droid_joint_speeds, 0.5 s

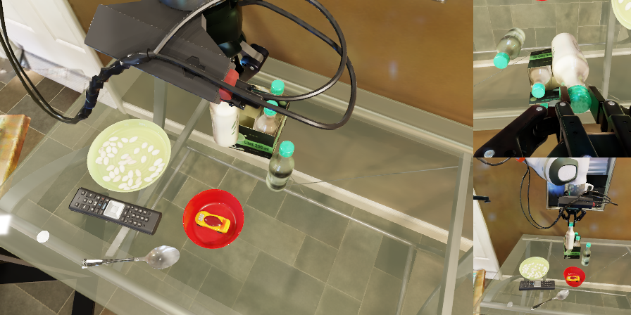R joints 4 11 4 -103 8 121 -53, 637 111 295, 10 15 -98, -84 54 0, 26. Camera 639 -186 633, 3 45 -89, 100 -7 0

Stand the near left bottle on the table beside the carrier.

[-0.07, 0.20, -0.02, 0.04, 0.03, 0.14, -0.15, 1.00]
